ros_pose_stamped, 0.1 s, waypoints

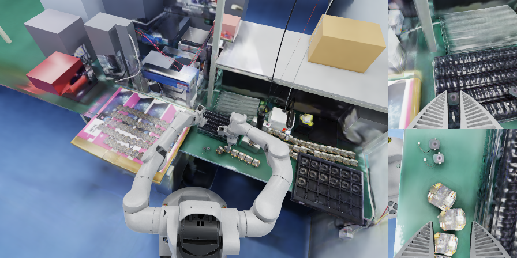R 589 -214 67, 5 -1 -100, 97 -22 5, 66. L 760 -39 131, 56 -32 -77, -50 -86 0, 19. Camera -145 30 1332, 57 0 -82, 3 -100 2
right_pose: {position: {x: 0.5886, y: -0.2138, z: 0.0665}, orientation: {x: 0.782, y: 0.623, z: 0.020, w: 0.019}}
right_gripper: {position: 0.0657}
left_pose: {position: {x: 0.7604, y: -0.0390, z: 0.1310}, orientation: {x: 0.908, y: -0.245, z: 0.330, w: 0.086}}
left_gripper: {position: 0.0188}

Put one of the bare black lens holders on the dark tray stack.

right_pose: {position: {x: 0.5877, y: -0.2142, z: 0.0643}, orientation: {x: 0.781, y: 0.623, z: 0.018, w: 0.018}}
right_gripper: {position: 0.0685}
left_pose: {position: {x: 0.7611, y: -0.0399, z: 0.1316}, orientation: {x: 0.907, y: -0.247, z: 0.330, w: 0.085}}
left_gripper: {position: 0.0061}
